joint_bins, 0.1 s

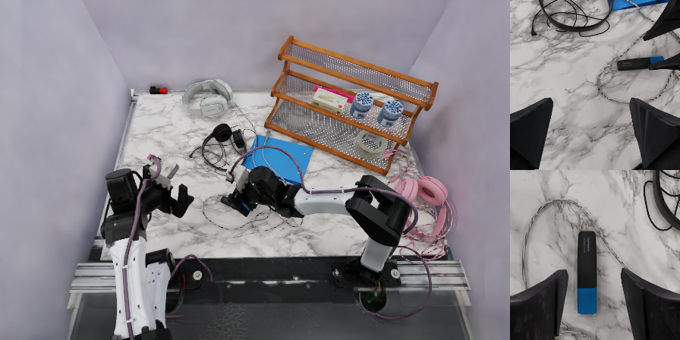R joints 57 102 53 16 -5 -6, 239 94 61, 37 74 -56, 90 -43 2, 58. L joints 15 35 38 -43 41 26, 207 257 181, 72 -49 -49, -54 -84 5, 87. Camera -167 45 956, 49 -1 -87, -1 -100 1

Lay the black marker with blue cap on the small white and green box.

128 128 127 129 128 128 168 128 128 128 128 128 128 249
